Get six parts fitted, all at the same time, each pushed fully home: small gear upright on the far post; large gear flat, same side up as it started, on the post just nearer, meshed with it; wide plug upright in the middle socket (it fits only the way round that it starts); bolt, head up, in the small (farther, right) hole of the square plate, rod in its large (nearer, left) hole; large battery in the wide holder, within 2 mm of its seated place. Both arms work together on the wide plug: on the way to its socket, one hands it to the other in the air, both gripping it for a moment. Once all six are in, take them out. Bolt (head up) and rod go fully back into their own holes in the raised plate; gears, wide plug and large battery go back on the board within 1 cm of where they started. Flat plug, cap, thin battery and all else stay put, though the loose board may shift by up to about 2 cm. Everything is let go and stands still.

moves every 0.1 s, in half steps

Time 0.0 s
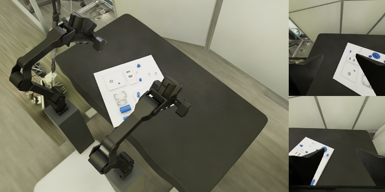C559 R537728385554564555572499431087 L443724469553560560574502432086

R498506508500498500500
R493524533500492500500
R483548563498484501500
R470574590498474501500
R449594606498468501500
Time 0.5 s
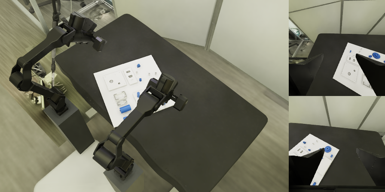C559 R532739399545565561581499441087 L443724469553560560574502432086

R427608610498466501500
R405616605498462501500
R393618589498462501500
R386618570497464499500
R387604550497466499500
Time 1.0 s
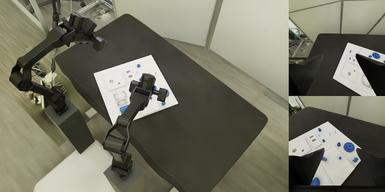C559 R506768422523567571595499470087 L443724469553560560573502432086

R399586531498472501500
R422564516500478500500
R454540506500488500500
R482516502
hold
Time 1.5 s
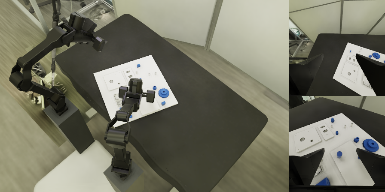C559 R491780424513568573599499483087 L443724469553560560573502432086

hold
hold
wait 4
R500510500500500500460
R498524501500500500460
R498530501500500500460
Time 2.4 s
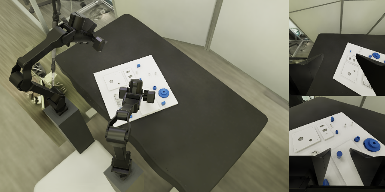C559 R492783425513567573599499483039 L443724469553560560573502432086

R500530500498500501481
R500530500
R500528500
R500516500
R500510500
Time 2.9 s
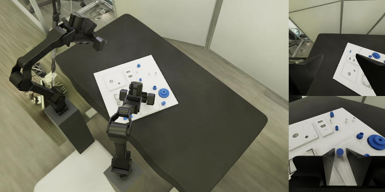C559 R492788425513568572598499483029 L443724469553560560573502432086

R500512500
R500510500499500498471
R501504497499500498471
R499502498500500500486
R502502499500502500489
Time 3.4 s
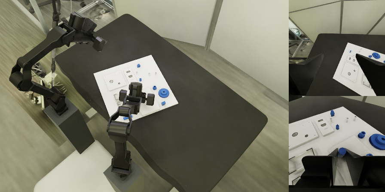C559 R491790425513568572599499483012 L443724469553560560573502432086

R503502498500502500489
R503500498500500500489
R500496500
R497496499
R497490499
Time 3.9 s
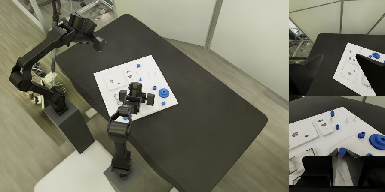C559 R491789425513568572599499483012 L443724469553560560573502432086

R500488500
R499488498
R500486500
R498486501
R500488500
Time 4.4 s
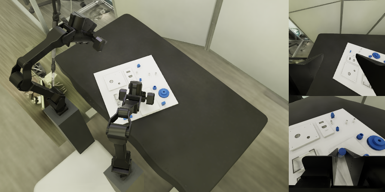C559 R491787425513568572599499483012 L443724469553560560573502432086

R499486503
R498488501
R492478505
R485472510498498501490
R486480509
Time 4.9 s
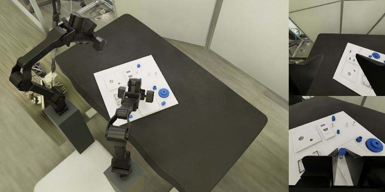C559 R490782426513569572599498483012 L443724469553560560573502432086

R495492503
hold
hold
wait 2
R494498506500498500490
R481498522497494499490
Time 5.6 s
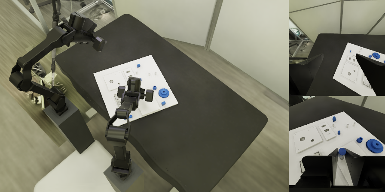C559 R489782427512569571599498484012 L443724469553560560573502432086

R461496543493488500490
R440498559489484502490
R425498569489480502490
R412502570487478501490
R402504566486478500490
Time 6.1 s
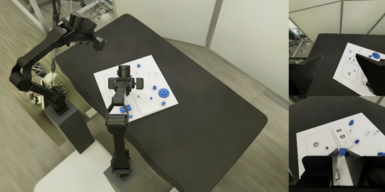C559 R471782442501576565600498500012 L443724469553560560573502432086

R398504560487478499490
R402508548487480499490
R413510538490482499490
R433510526493486500490
R459508514494492499490
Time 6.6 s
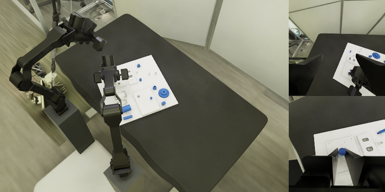C559 R450785451492581558599498516012 L443724469553560560573502432086

R484502505
hold
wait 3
R500504500
R500506500
R499510498
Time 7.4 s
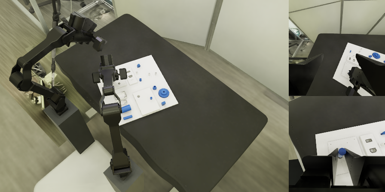C559 R449786451492582557599498516012 L443724469553560560573502432086

R496510498
R496508498
R499508498
R502510499
R499510498
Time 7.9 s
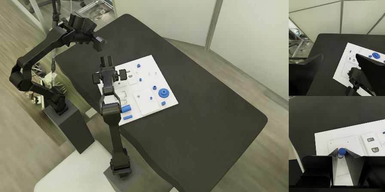C559 R449788451492582557599498516012 L443724469553560560573502432086

R499508498
R500510496
R501508497
R500504500504498502490
R500504500506500501490
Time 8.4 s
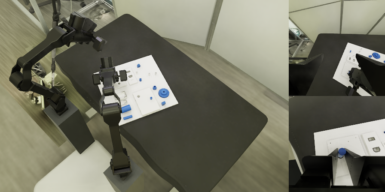C559 R449789451492581558599498516012 L443724469553560560573502432086

R500504500510500501490
R501500502514500503490
R499502498519500504490
R499500498521500503490
R501500497518500503490
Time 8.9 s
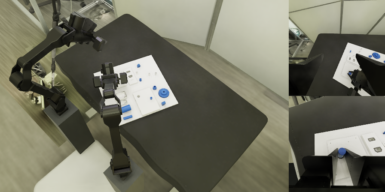C559 R449790451490572569599499516012 L443724469553560560573502432086

R501500497517500504490
R502500499511500502490
R501502497
R501502497
R499506498
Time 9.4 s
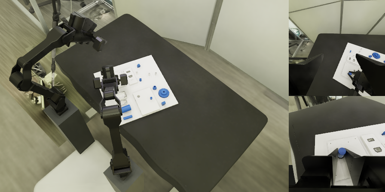C559 R449790451489567573599499516012 L443724469553560560573502432086

R500504500
R499504498
hold
R499504498
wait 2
R503498501497500499514
R504496502497500499513
R503466501500500500512
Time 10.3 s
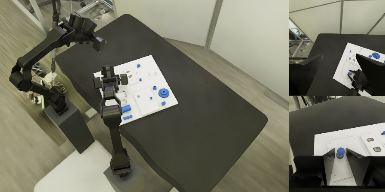C559 R449789451489568572599499516024 L443724469553560560573502432086

R502434499
R499446498502498499506
R500476500
R507484496500502500500
R515474490
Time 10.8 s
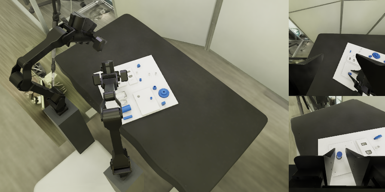C559 R450781451489568573599498516027 L443724469553560560573502432086

R512480493
R503490498
hold
hold
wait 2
R515502498502504499500
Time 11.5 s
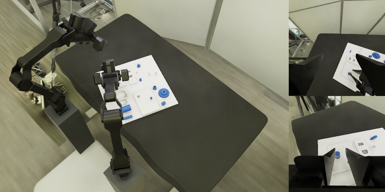C559 R451778450490568573599499515027 L443724469553560560573502432086

R558508491503514501500
R613516476506524501500
R656522458510534501500
R674526435512540500500
R676526415512542500500
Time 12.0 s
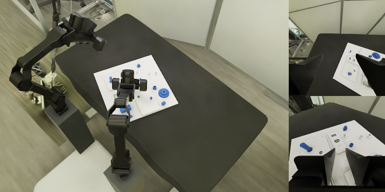C559 R484782440509562578599499490027 L443724469553560560573502432086

R660524401511540498500
R634520401509538499500
R595514414508530497500
R555508444504518500500
R521502477502506499500
